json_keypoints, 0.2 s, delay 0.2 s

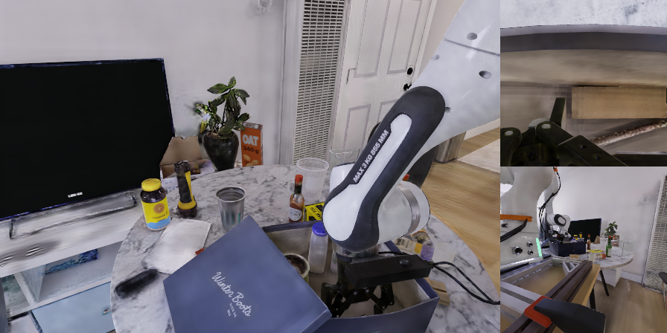R 368 164 25, -32 20 -93, 54 84 0, 88. Camera 254 579 577, 65 -62 -43, -69 -72 0
{"arm": {"points": [406.0, 139.3, 135.8, 338.7, 118.2, 24.7, 397.0, 208.9, 24.5]}}

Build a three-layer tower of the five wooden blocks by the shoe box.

{"arm": {"points": [403.9, 139.8, 128.0, 337.6, 118.8, 16.4, 394.3, 210.5, 17.6]}}
